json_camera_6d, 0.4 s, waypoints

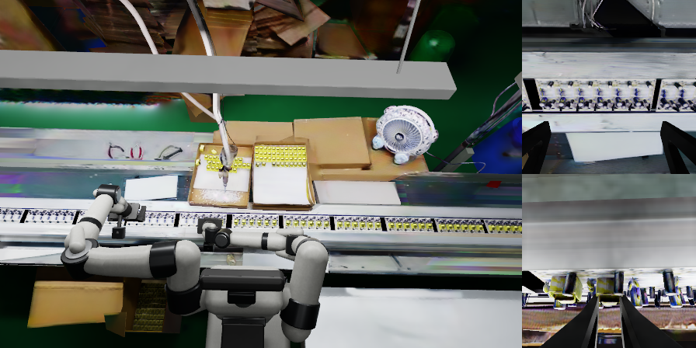R -216 214 1361, 1 -11 99, -100 -6 0, 17. L -521 182 1223, -3 48 88, -100 -3 -2, 89. Camera 1288, 2 -48 -88
{"right": {"position": [-0.216, 0.214, 1.361], "rotation": [-0.056, 0.993, 0.108, -0.998, -0.057, 0.004], "gripper": 0.017}, "left": {"position": [-0.521, 0.182, 1.223], "rotation": [-0.017, 0.878, -0.479, -0.999, -0.030, -0.019], "gripper": 0.089}}

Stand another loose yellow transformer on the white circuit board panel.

{"right": {"position": [-0.216, 0.213, 1.360], "rotation": [-0.056, 0.992, 0.117, -0.998, -0.057, 0.003], "gripper": 0.028}, "left": {"position": [-0.521, 0.182, 1.222], "rotation": [-0.017, 0.877, -0.480, -0.999, -0.029, -0.018], "gripper": 0.089}}
